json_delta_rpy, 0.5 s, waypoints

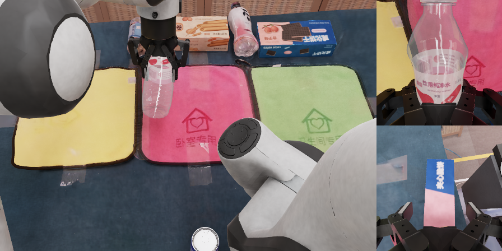R 228 -201 68, -8 -47 -88, -98 17 0, 85. L 563 77 120, -31 3 -95, -9 -100 0, 54. Camera -1 31 813, 52 -2 -85, -4 -100 0

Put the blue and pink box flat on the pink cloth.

{"right": {"position": {"x": -0.9, "y": -5.0, "z": -37.2}, "rotation": {"roll": 0.5, "pitch": 0.1, "yaw": -0.9}, "grip": 0.53}, "left": {"position": {"x": 0.1, "y": 0.1, "z": 0.2}, "grip": 0.16}}
